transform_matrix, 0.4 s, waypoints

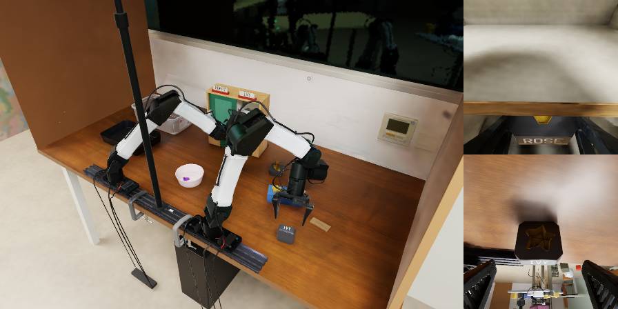R 166 -453 80, -48 -12 -87, 23 -97 1, 90. L 529 -65 134, 94 12 -30, 13 -99 1, 60. Camera -598 -742 901, 67 47 -57, 57 -82 -1
right matrix: 0.847 0.227 -0.481 0.166 0.192 -0.974 -0.121 -0.453 -0.496 0.010 -0.868 0.080; gripper: 0.090
left matrix: 0.301 0.130 0.945 0.529 0.047 -0.991 0.121 -0.065 0.953 0.008 -0.304 0.134; gripper: 0.060

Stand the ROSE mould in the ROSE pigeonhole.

right gripper: 0.091
left matrix: 0.302 0.121 0.946 0.530 0.045 -0.993 0.112 -0.068 0.952 0.009 -0.305 0.134; gripper: 0.019
